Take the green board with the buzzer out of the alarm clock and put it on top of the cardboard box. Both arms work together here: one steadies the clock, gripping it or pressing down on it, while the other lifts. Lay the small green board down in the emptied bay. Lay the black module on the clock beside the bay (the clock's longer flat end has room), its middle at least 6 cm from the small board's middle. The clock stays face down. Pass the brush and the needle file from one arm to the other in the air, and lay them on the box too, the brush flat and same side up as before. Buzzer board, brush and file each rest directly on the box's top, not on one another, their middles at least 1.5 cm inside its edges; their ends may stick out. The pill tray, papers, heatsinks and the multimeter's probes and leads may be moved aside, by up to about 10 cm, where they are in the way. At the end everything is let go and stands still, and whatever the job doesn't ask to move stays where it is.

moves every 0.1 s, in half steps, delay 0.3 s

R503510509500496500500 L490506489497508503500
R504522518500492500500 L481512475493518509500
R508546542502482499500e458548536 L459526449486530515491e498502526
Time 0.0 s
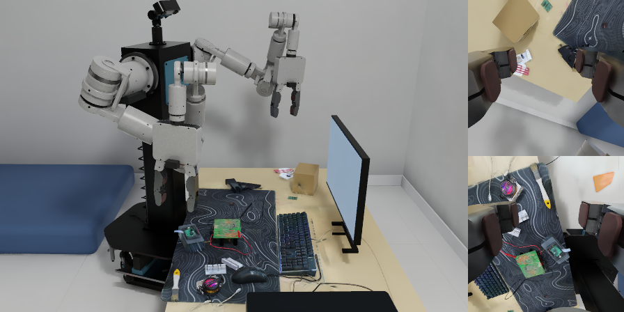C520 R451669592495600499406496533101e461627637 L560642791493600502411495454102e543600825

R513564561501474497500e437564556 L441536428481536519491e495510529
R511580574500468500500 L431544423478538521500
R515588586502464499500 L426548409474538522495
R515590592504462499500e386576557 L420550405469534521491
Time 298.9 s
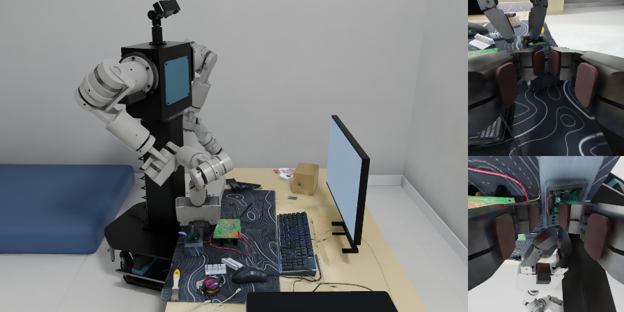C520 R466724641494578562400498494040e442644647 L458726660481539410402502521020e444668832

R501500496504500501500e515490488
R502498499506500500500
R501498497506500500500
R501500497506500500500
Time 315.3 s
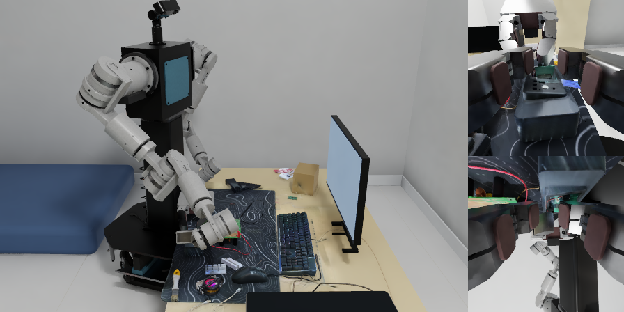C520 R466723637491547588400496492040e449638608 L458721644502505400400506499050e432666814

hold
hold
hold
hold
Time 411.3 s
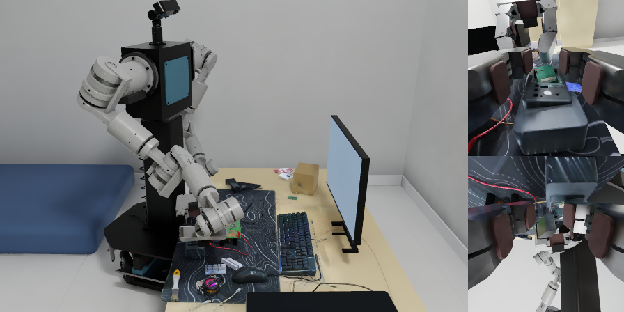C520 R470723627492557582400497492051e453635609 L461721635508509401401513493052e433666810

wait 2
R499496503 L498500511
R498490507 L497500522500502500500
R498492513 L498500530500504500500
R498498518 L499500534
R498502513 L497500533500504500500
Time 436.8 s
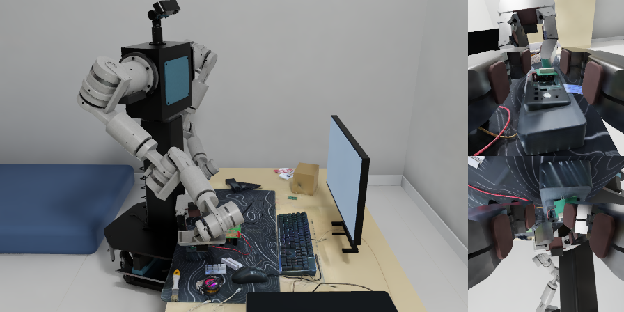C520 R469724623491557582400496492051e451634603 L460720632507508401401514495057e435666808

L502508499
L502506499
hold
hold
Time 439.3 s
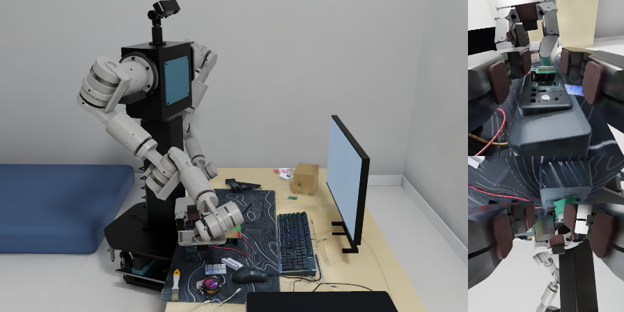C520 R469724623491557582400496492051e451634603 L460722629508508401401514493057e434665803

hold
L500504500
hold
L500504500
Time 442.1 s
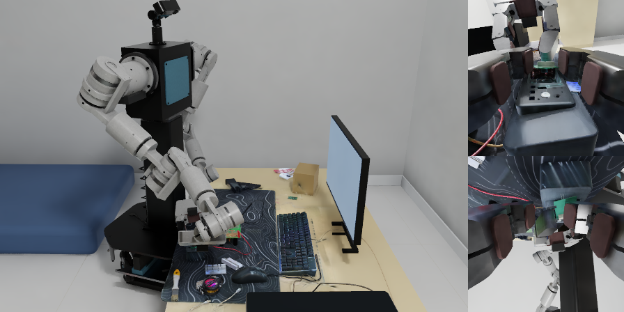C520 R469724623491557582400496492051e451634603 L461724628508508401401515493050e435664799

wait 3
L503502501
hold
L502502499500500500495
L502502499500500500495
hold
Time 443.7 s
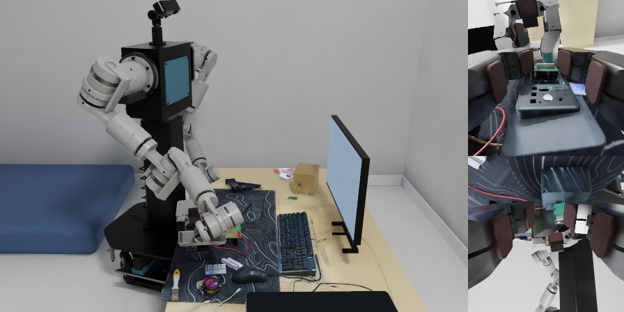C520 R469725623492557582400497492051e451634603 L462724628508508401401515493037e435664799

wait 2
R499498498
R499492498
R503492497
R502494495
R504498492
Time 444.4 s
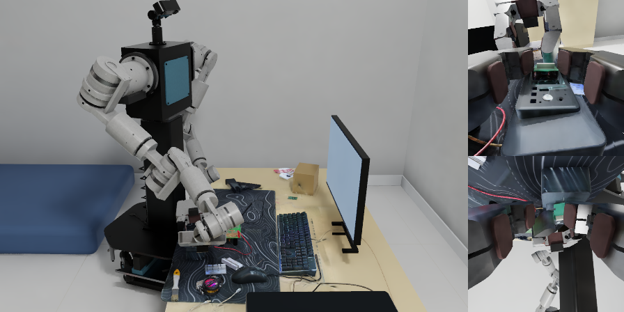C520 R469725623492557581400497492051e451634603 L462724628508508401401515493038e435664799

R504502492
R501504496
R500506500
R500506500
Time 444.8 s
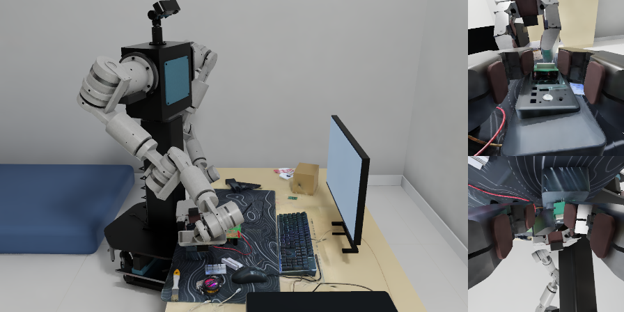C520 R470724622491557582400497492051e451634602 L462724628508508401401515493038e435664799

R500506500
hold
hold
hold
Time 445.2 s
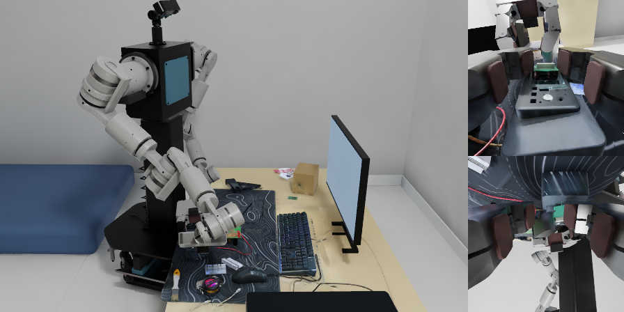C520 R470725621491557581400497492051e451634601 L462724628508508401401515493038e435664799

hold
R500502500
R500504500
hold
R500504500
L501498502
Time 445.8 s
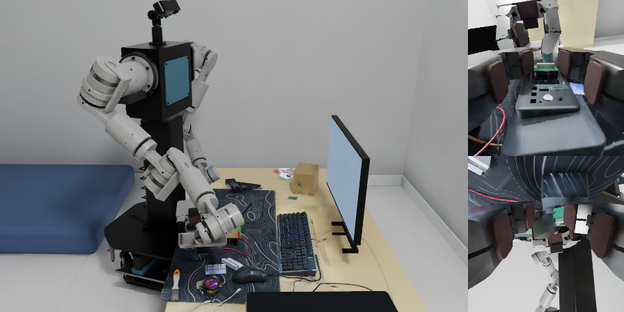C520 R470726621491557581400497492051e451634601 L462724628508508401401515493038e435664799

L501494502
L499494503
L499492503
L498490507
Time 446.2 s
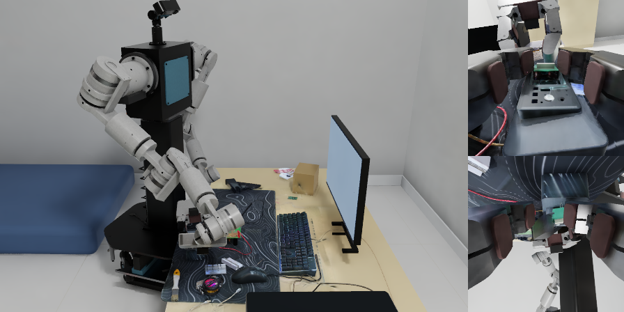C520 R470726621491557582400496492051e451634601 L462724628508508401401515493038e435664799

L499488509
L497488510
L497488510
L498488511
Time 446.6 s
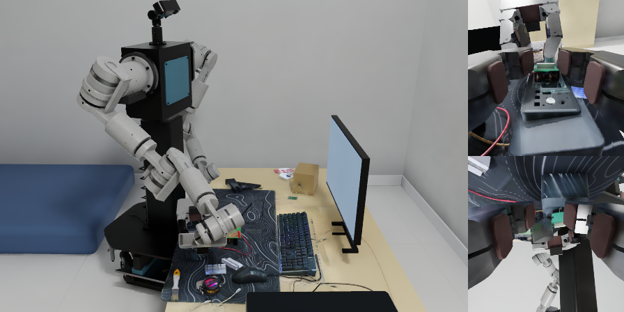C520 R470726621491557582400496492051e451634601 L462722629508508401401515493038e435665802

L498488511
L497488510
L498488507
L499494504
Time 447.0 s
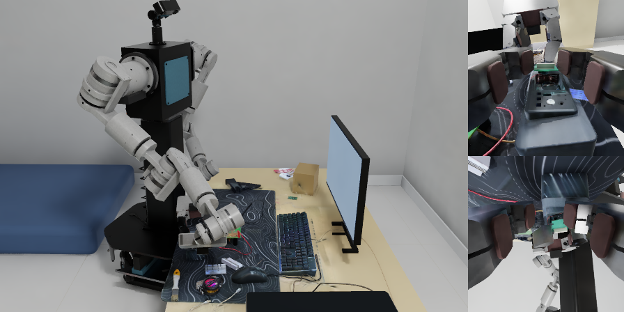C520 R470726621491557582400496492051e451634601 L462720631508508401401515493038e434666806

hold
hold
hold
L498488505
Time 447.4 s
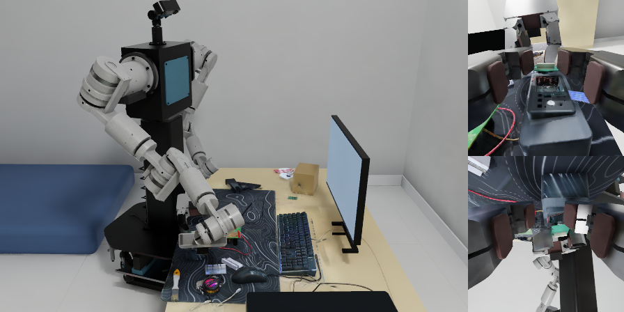C520 R470726621491557582400496492051e451634601 L462718632508508401401515493038e434666809

L498478511499502503500
L498470518499504504500
L497466522501504504500
L496462525501506502500
L498464524499508503500
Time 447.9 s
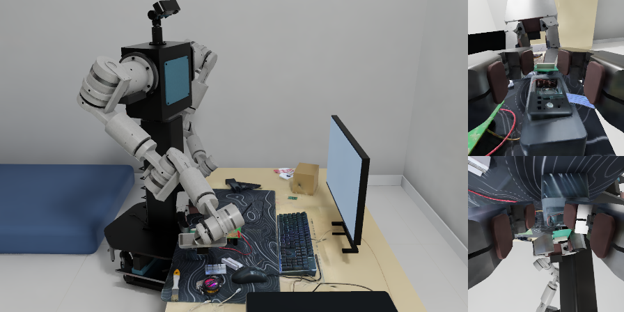C520 R470726621491557582400496492051e451634601 L461715634507508401401513494038e436667813

L507462533499508503500
L513458544499510503500
L518460551500512500500
L523462553500512500500
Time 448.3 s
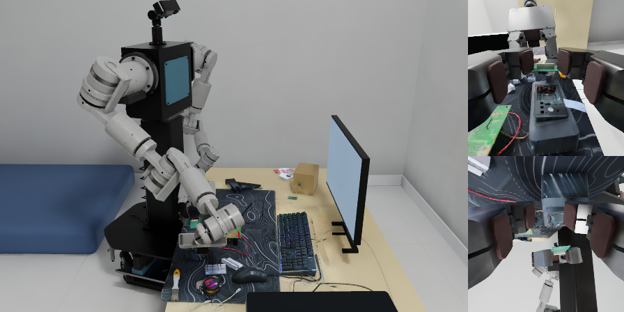C520 R470726621491557582400496492051e451634601 L462708639503508400400510498038e449668824

R500496500 L524462555501512502500
R500490500 L525464555501512502500
R502480493 L532468555500510500500
R502474487 L536472555498508501500
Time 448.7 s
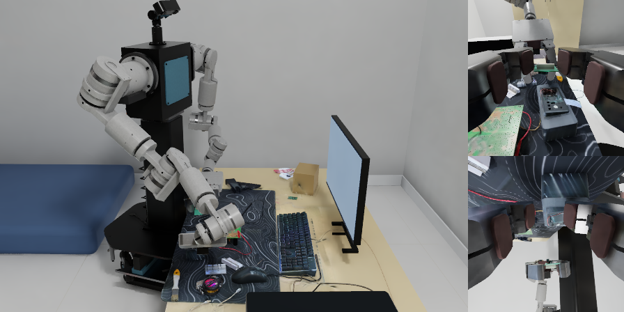C520 R470726621491557582400496492051e451634601 L465699649495508400400507506038e469666837

R503466478 L540476554e526474550
R503462473 L546482554501502502500
R504468475 L546486552
R504474482 L549490551500498500500
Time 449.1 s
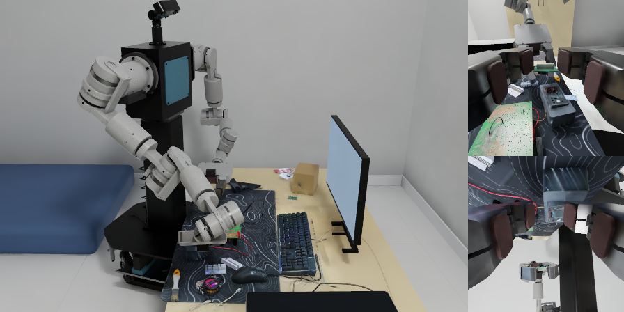C520 R470722620492557582400497492051e452633600 L471692660488507401401506513038e483660847

R503486490 L551496550e478490541
R501498496 L553500547501496502500e475492536
L554500547498492501500
L553498547498494501500
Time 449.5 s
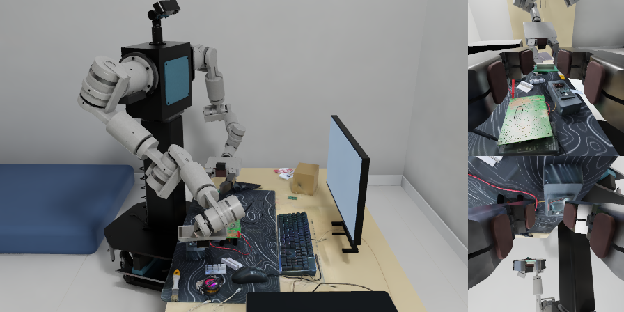C520 R471715616492557582400497492051e453630598 L481689671488507401401505513038e485656856

L554502547501494502500e498482530
L558502545500494500500e502482529
L554500545500494500500
L554502547500494500500
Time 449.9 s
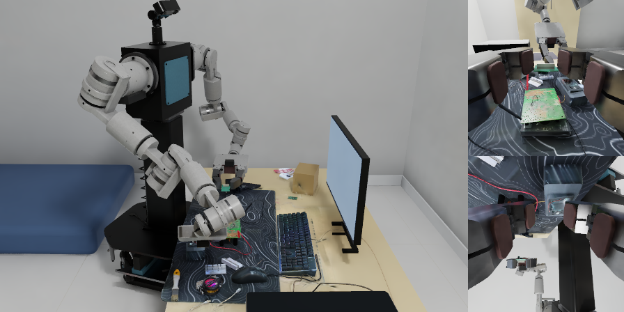C520 R471715615492557582400497492051e453630598 L492689680491506401400504509038e480654863

L553502547500494500500
L554502547500494500500
L553500547500494500500
L554500547498494501500
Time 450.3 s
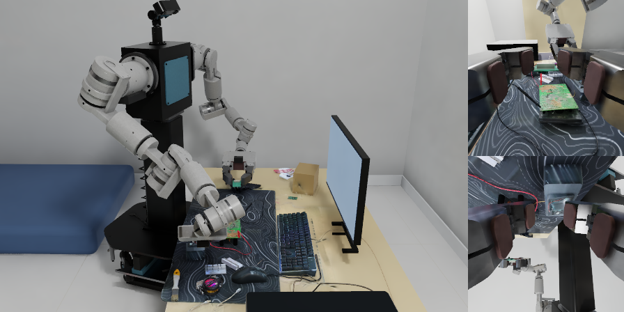C520 R471715615492557582400497492051e453630597 L503689690495505400400504505038e479651868

L553500547498494501500
L553502547500492500500e498486520
L551502548500492500500
L549504551501492502500
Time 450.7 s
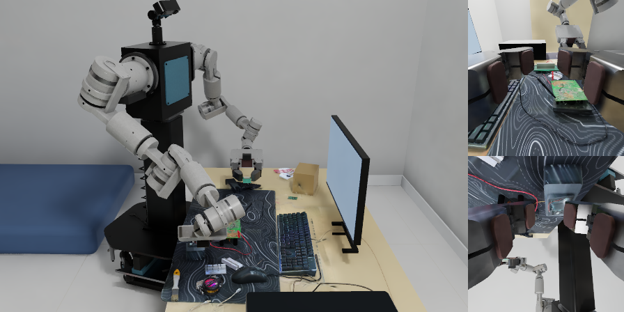C520 R471715615492557582400497492051e453630597 L514688699500505400400503501038e477648872

L549504551500492500500
L548502551500492500500
L546502554500490500500
L544504554500488500500
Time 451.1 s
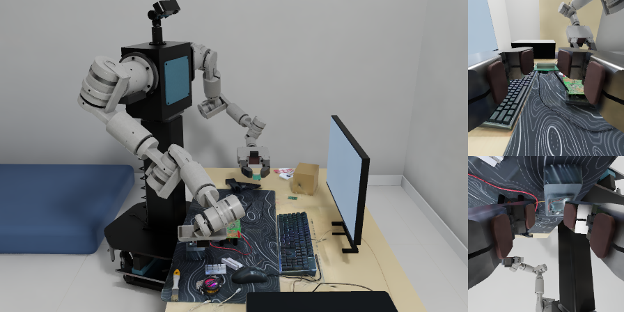C520 R471715615492557582400497492051e453630597 L525689709505504400400503495038e475646876

L543506555500488500500
L543506555500488500500
L541506558500488500500
L539506558500488500500
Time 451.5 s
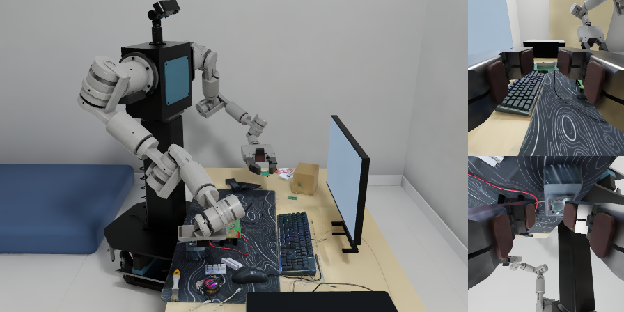C520 R471715615492557582400497492051e453630597 L535689720513504401401503487038e471644879

L538506559500486500500
L538506559500486500500
L534508560500486500500
L534508560500486500500e454506497
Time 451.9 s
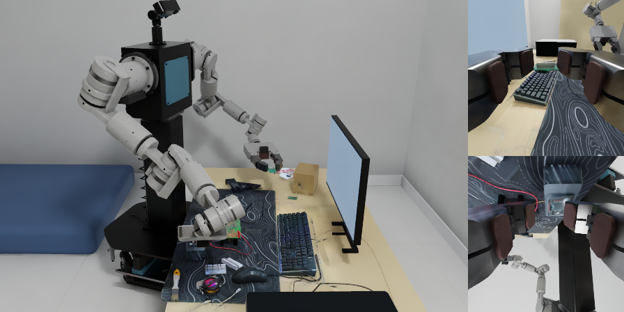C520 R471715615492557582400497492051e453630597 L544690732522504402402503478038e466643882

L532508561498484501500e449508493
L534506560498482501500
L533508563500484500500
L531508563500484500500
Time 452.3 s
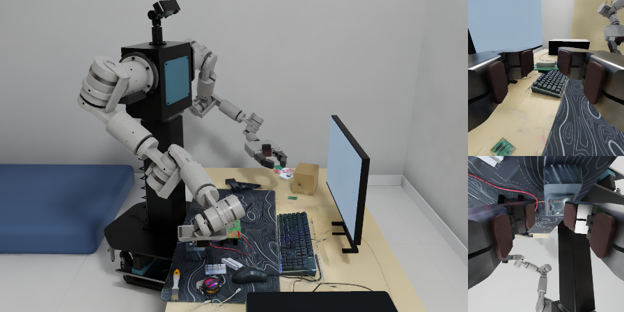C520 R471715615492557582400497492051e453630597 L551691745532503405405503468038e458642883

L532508561500484500500e452510485
L530508562500484500500e452514479
L533506563500484500500
L532508561500484500500
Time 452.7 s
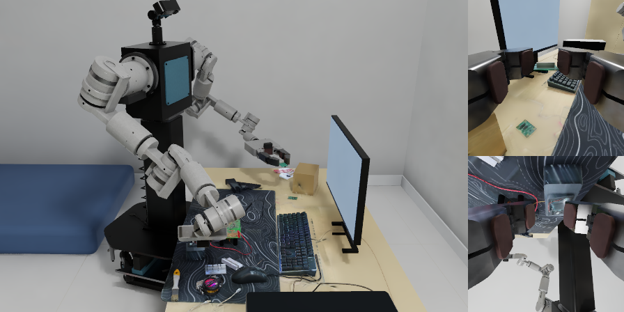C520 R471715615492557582400497492051e453630597 L558693758543503410410503457038e450643882

L532508561500484500500
L532506561500484500500e466514476
L533506563500484500500e466516470
L534506560498482501500
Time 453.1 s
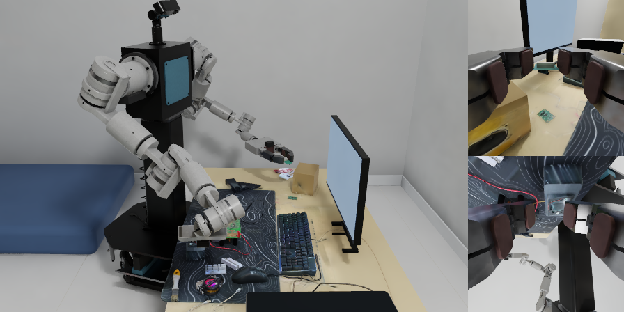C520 R471715615492557582400497492051e453630597 L565694771553503415415503447038e442644879

L525506548498486501500
L517504536500490500500
L511502519
L501500504
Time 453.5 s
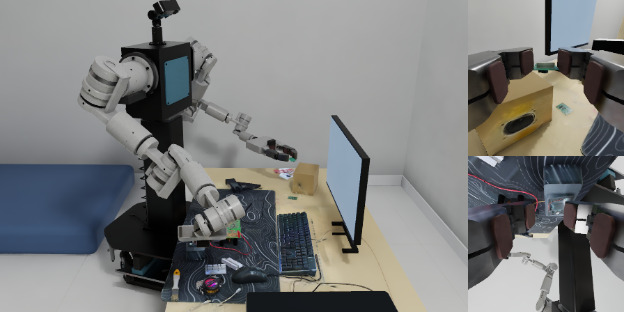C520 R471715615492557582400497492051e453630597 L571696783563503422422502437038e437646874

hold
hold
hold
hold
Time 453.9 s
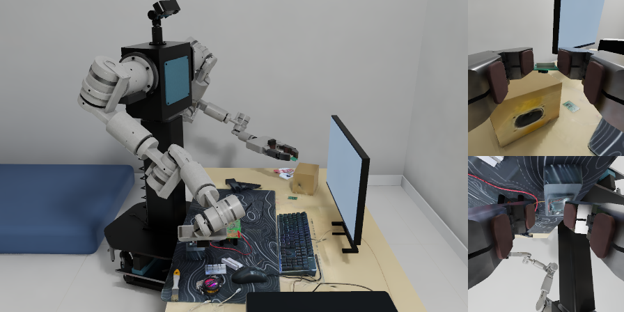C520 R471715615492557582400497492051e453630597 L573696787565503424424502435038e436647874

L512504492
L522508484
L531510474
L536512470
L540512469
L540512469501500502500
L536512470
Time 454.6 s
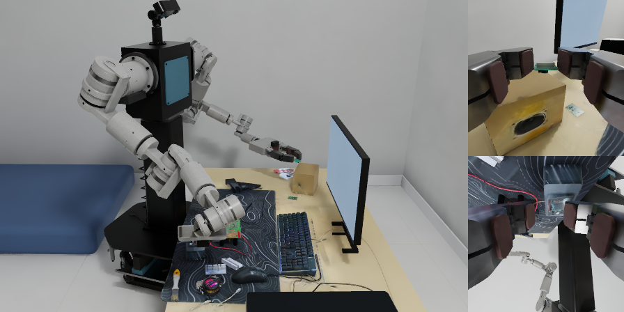C520 R471715615492557582400497492051e453630597 L578698783565503424424502435038e440649872

L531514472e527518476
L521516482e519518474
L512514492
L505514496
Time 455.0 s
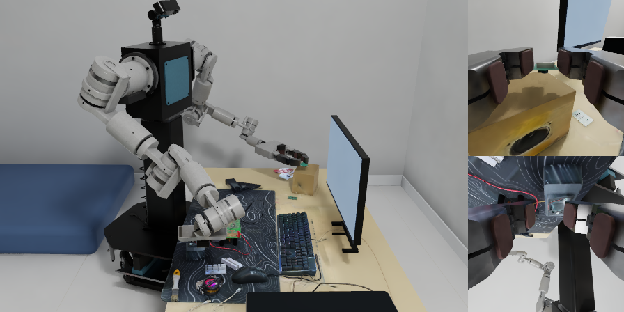C520 R471715615492557582400497492051e453630597 L586701777565504424424502435038e446652869

L503516497
L501514497
L502510499
L502508499
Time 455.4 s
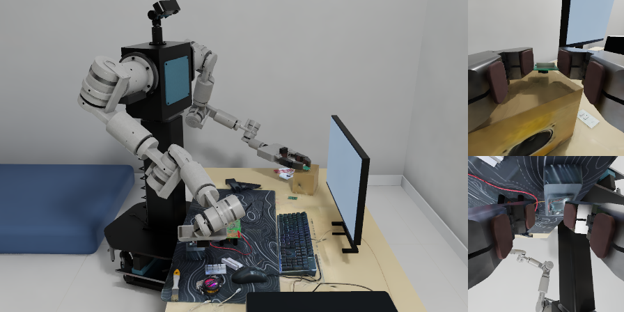C520 R471715615492557582400497492051e453630597 L588705776566504425425502434038e449654866

L500508500
hold
hold
hold
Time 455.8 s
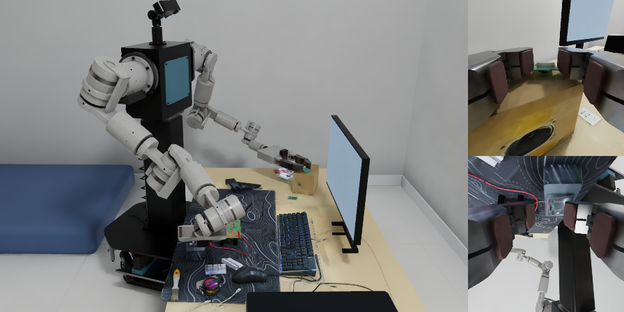C520 R471715615492557582400497492051e453630597 L588707775566504425425502434038e450655864

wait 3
L500502500502500499505
L500502500502500499505
hold
L500498500500500500506
L500500500500500500508
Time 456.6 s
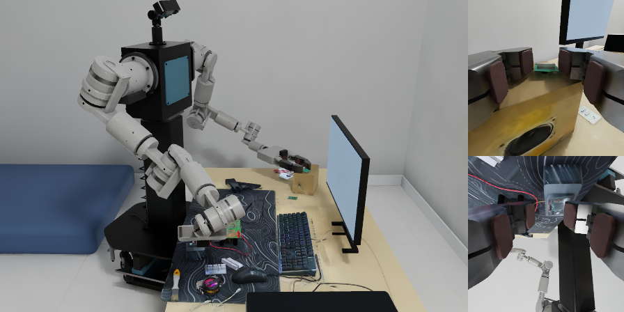C520 R471715615492557582400497492051e453630597 L588707775566504425424502435042e451656864

L500500500500500500505
hold
L500500500500500500505
L497490503
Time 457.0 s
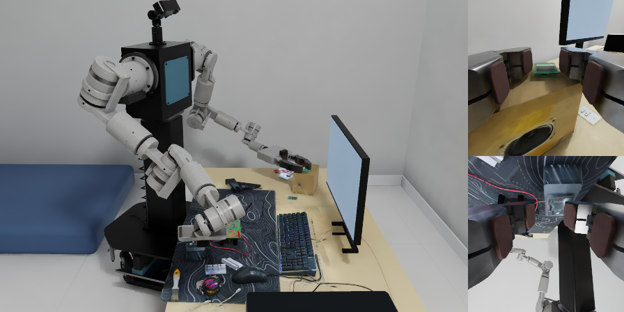C520 R471715615492557582400497492051e453630597 L588707775565504424424502435050e451655864

L496480506
L491476510
L488476513
L474480528
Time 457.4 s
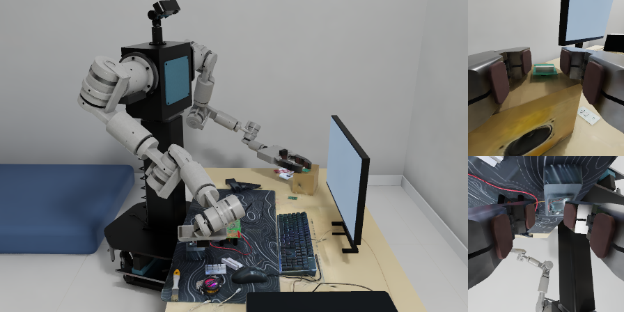C520 R471715615492557582400497492051e453630597 L587706775565504424424502435054e450655865

L462484543
L453488554501500502494
L450488558501500502495
L461494545e463488504
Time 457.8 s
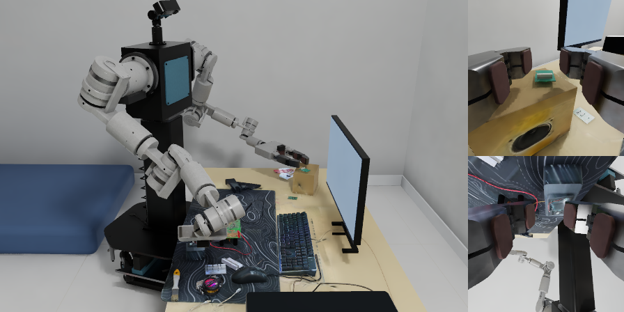C520 R471715615492557582400497492051e453630597 L584701780565504424424503435054e445652869

L471496533e473496497
L487496517
L498500505
hold
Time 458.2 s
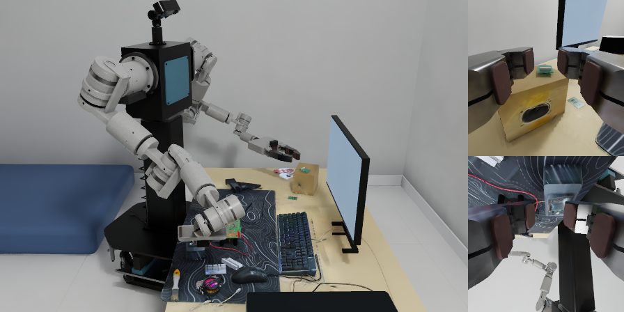C520 R471715615492557582400497492051e453630597 L575699790565505424424502435047e437648872

hold
hold
hold
hold
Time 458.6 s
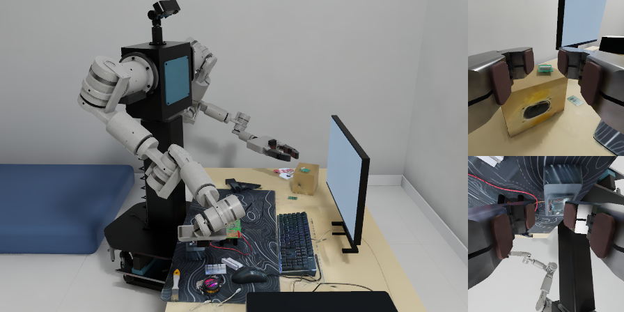C520 R471715615492557582400497492051e453630597 L574699791565505424424502435048e436648872

hold
hold
hold
hold
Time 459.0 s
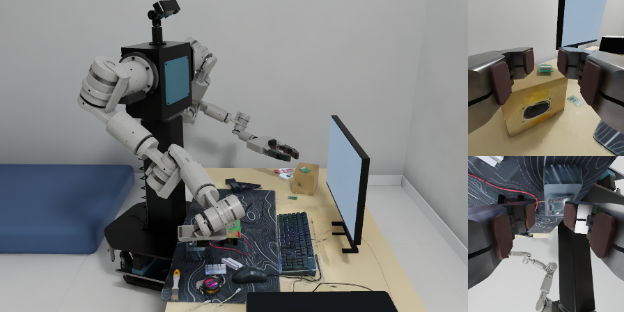C520 R471715615492557582400497492051e453630597 L574699791565505424424502435047e436648872

hold
hold
hold
hold
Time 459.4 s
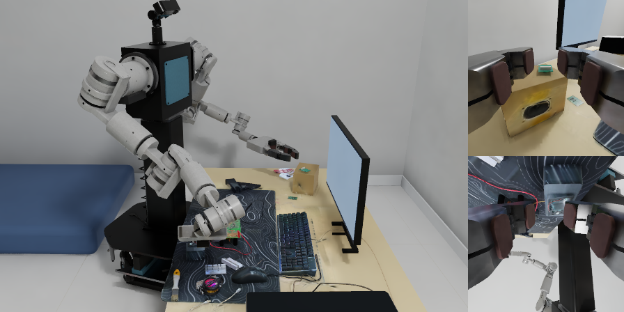C520 R471715615492557582400497492051e453630597 L574699791565505424424502435048e436648872

hold
hold
hold
hold
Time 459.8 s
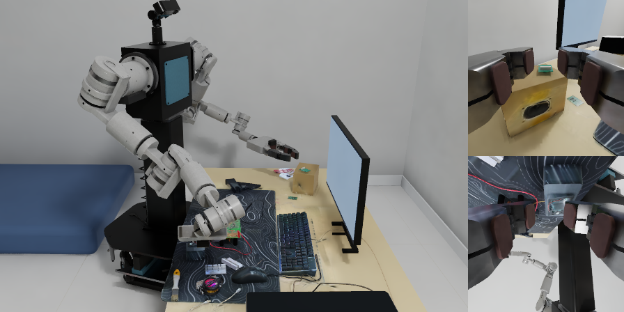C520 R471715615492557582400497492051e453630597 L574699791565505424424502435047e436648872

hold
hold
hold
hold
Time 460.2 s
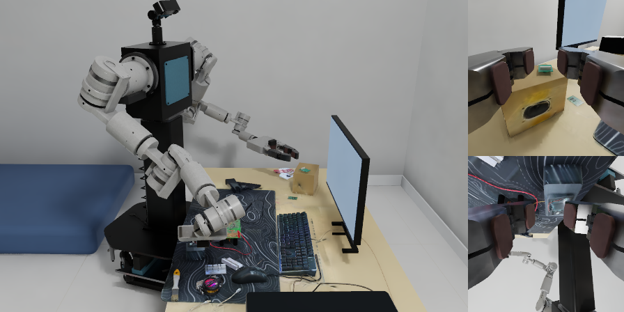C520 R471715615492557582400497492051e453630597 L574699791565505424424502435048e436648872

hold
hold
hold
hold
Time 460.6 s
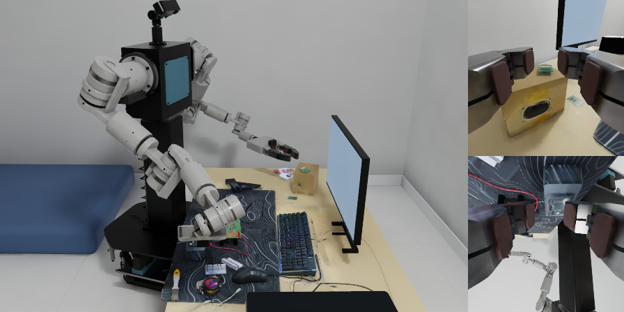C520 R471715615492557582400497492051e453630597 L574699791565505424424502435047e436648872

hold
hold
hold
hold
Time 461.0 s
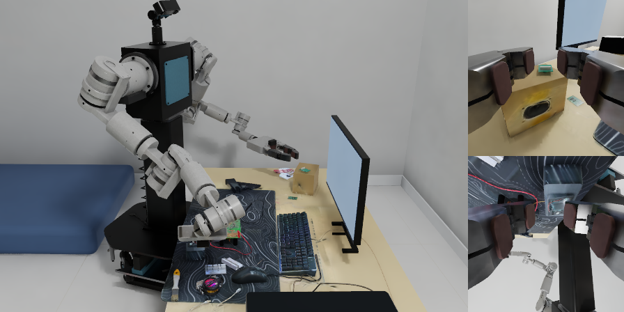C520 R471715615492557582400497492051e453630597 L574699791565505424424502435048e436648872

hold
hold
hold
hold
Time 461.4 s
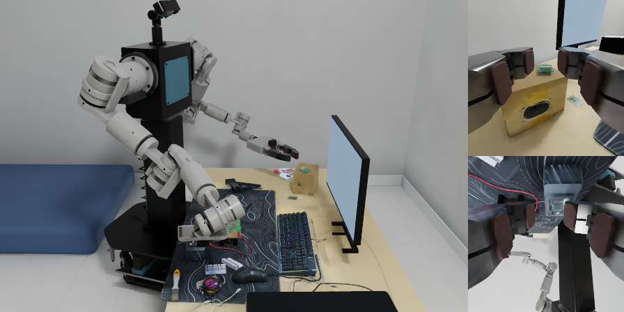C520 R471715615492557582400497492051e453630597 L574699791565505424424502435047e436648872

hold
hold
hold
hold
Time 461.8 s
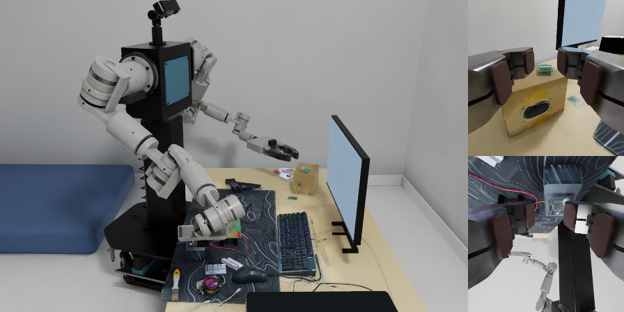C520 R471715615492557582400497492051e453630597 L574699791565505424424502435048e436648872

hold
hold
hold
hold
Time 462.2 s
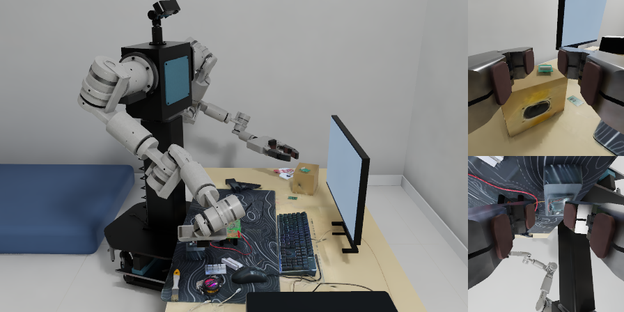C520 R471715615492557582400497492051e453630597 L574699791565505424424502435047e436648872

hold
hold
hold
hold
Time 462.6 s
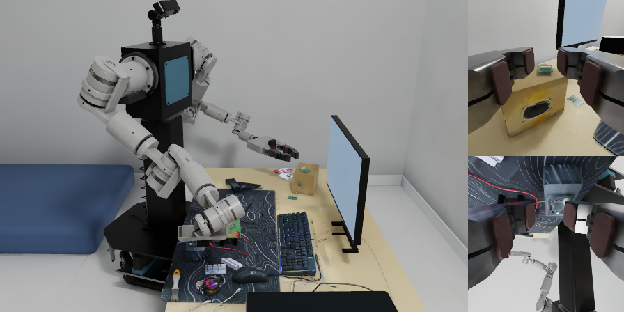C520 R471715615492557582400497492051e453630597 L574699791565505424424502435048e436648872

hold
hold
hold
hold
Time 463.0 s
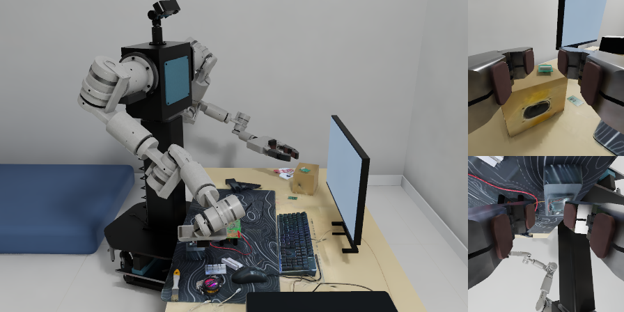C520 R471715615492557582400497492051e453630597 L574699791565505424424502435047e436648872

hold
hold
hold
hold
